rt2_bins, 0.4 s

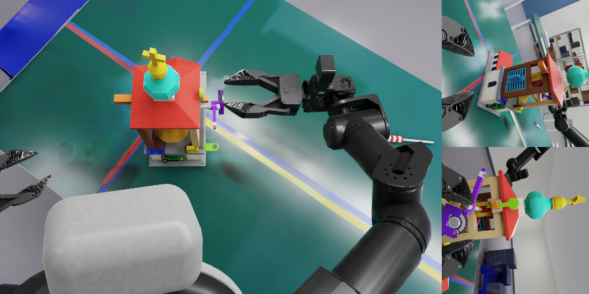R 474 -102 225, -6 100 5, 99 6 -11, 54. L 289 303 191, 62 -72 -31, -79 -57 -23, 54. Camera 78 -111 1114, 29 2 -96, 6 -100 0

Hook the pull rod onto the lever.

0 119 83 123 98 126 128 185 128 128 128 128 128 128 105
